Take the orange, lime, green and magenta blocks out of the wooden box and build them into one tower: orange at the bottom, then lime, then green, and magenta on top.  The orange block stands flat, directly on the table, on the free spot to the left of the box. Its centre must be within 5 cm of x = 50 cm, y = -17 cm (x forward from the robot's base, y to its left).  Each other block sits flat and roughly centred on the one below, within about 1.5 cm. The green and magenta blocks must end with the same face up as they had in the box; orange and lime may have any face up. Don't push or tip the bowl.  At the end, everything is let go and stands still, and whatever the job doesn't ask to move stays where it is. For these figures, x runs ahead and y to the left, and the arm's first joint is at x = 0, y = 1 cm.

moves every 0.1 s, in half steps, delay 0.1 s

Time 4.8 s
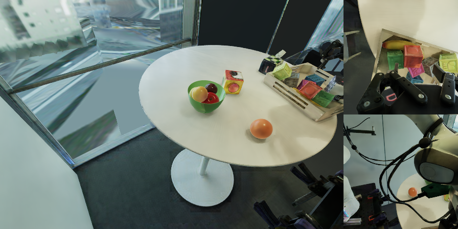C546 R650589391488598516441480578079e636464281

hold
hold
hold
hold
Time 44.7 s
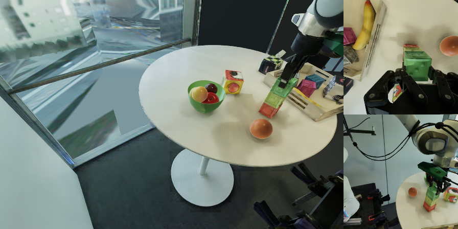C546 R602588378500600500426500433049e627463277

hold
hold
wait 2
R499500497497500501530
R499500497497500501530
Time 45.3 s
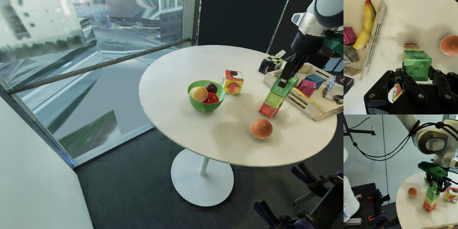C546 R601588379500600500426500433049e627463277

R499500497498500499530
R501502498498500499523
R501500498498500499514
R501496498498500499506
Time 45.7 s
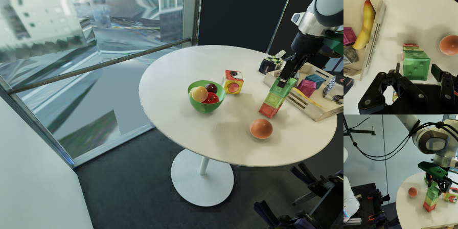C546 R601588378499600500426499433076e627463277

R501482498
R500468500
R500446500
R501430498
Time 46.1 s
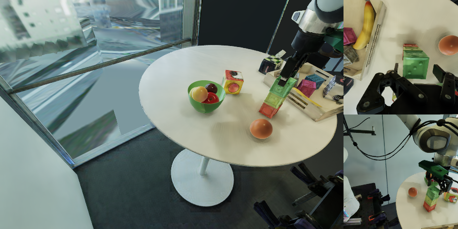C546 R601586379500600499426499433079e627463277

R520420509502496501500
R540418518503492499500
R566440533503488499500
R584464543501486498500
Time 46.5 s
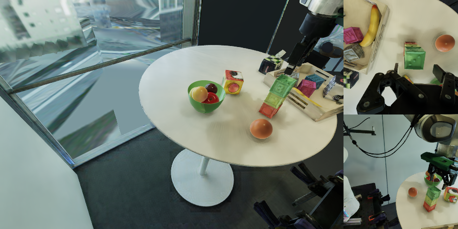C546 R604573381499600500427499432079e629461273

R592486548501484498500
R570500538498488499500
R568510543498486499500
R566516549498486499500
